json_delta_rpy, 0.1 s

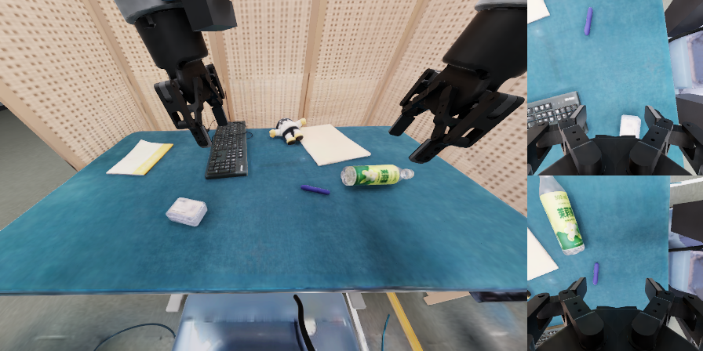R 381 -224 226, 4 17 -98, -99 11 -2, 78. L 391 118 237, -1 -18 -98, -100 7 0, 77. Camera 124 -1 371, 73 8 -67, 8 -100 -2

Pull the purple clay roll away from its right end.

{"right": {"position": {"x": 8.8, "y": 5.2, "z": -15.9}, "rotation": {"roll": 1.7, "pitch": -0.3, "yaw": -1.2}}, "left": {"position": {"x": 10.0, "y": -20.7, "z": -14.0}, "rotation": {"roll": -1.5, "pitch": 0.0, "yaw": -1.1}}}
